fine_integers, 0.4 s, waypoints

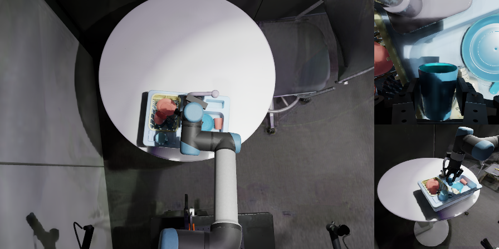R 641 77 137, 8 8 -99, -48 -87 -11, 36. Camera 413 88 1475, 15 -1 -99, -5 -100 0
64095,7718,13747,-29509,7551,-872,3632

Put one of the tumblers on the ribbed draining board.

62772,11444,16775,-33143,2567,3039,32
